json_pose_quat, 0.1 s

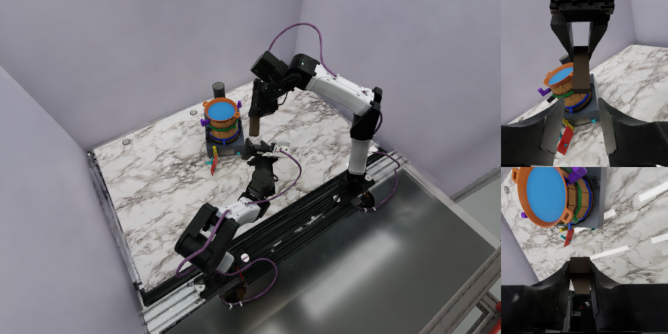R 351 -50 286, 58 15 -80, -35 -85 -40, 28. L 259 5 251, 86 -47 21, -36 -84 -40, 52. Camera -183 311 940, 45 -29 -85, -54 -84 0
{"right": {"position": [0.351, -0.050, 0.286], "rotation": [0.149, -0.921, 0.234, -0.275], "gripper": 0.028}, "left": {"position": [0.259, 0.005, 0.251], "rotation": [0.030, 0.561, -0.279, 0.779], "gripper": 0.052}}

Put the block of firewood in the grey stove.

{"right": {"gripper": 0.016}, "left": {"position": [0.261, 0.005, 0.248], "rotation": [0.028, 0.561, -0.277, 0.779]}}
